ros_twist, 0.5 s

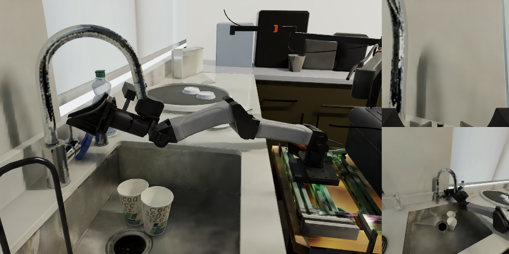R 707 297 135, 81 40 43, 44 -90 1, 40. Camera 280 972 403, 15 -92 -36, -99 -16 1

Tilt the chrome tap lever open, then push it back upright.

twist: {linear: {x: -0.002, y: 0.000, z: -0.001}, angular: {x: 0.00, y: 0.01, z: 0.01}}
gripper: {position: 0.040}
